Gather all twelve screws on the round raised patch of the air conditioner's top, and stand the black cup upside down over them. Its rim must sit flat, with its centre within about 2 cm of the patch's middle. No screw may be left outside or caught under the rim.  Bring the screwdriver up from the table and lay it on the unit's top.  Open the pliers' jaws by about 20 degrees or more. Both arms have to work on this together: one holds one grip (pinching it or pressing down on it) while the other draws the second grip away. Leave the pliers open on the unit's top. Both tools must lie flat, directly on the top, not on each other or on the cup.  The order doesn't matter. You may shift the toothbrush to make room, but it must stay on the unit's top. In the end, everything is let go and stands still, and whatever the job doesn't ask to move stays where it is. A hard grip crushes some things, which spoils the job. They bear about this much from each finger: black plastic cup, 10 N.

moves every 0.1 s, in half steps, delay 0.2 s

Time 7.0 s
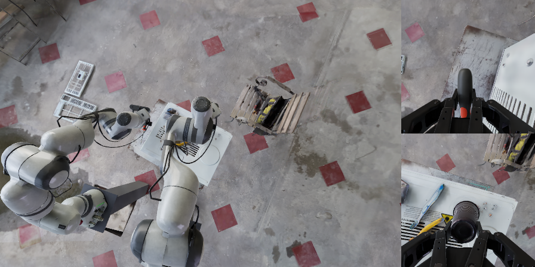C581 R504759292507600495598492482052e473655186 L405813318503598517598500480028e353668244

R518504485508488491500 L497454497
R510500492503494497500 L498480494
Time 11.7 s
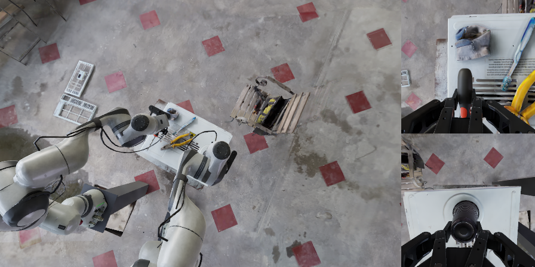C581 R511765258494600498450495414052e471645161 L439775300502599513588504453028e354656226

R510502518 L503512501
R514504523 L503512501
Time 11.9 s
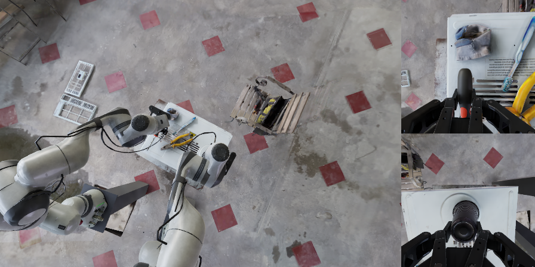C581 R511764258494600498449495414052e471645160 L439777300503599513588504453028e354656227

R510502516 L503508501
R503500503 L503504501
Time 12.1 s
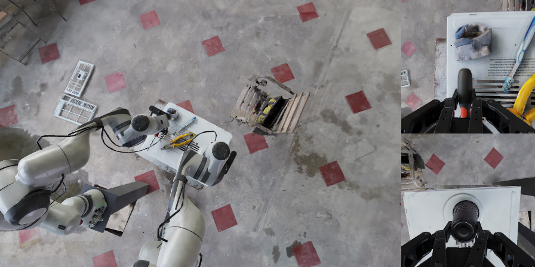C581 R512765260495600498449496414052e471646162 L439778300502599513588504453028e355656227

hold
hold
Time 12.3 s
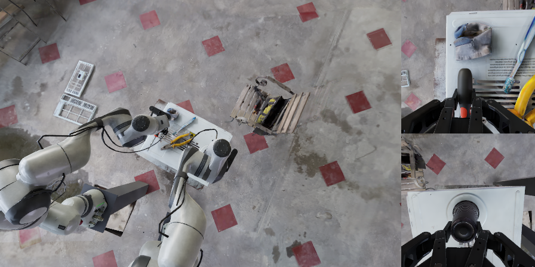C581 R513765261494600498449495414052e472646163 L439778300503599513588504453028e355657227

hold
hold
hold
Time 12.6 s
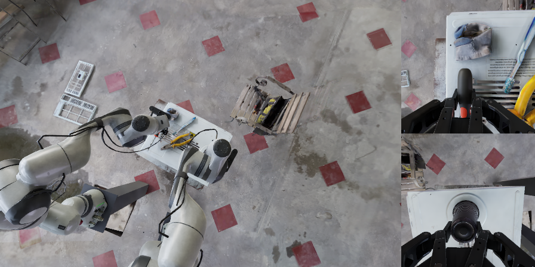C581 R513765261494600498449495414052e472646163 L439778300503599513588504453028e355657227

hold
hold
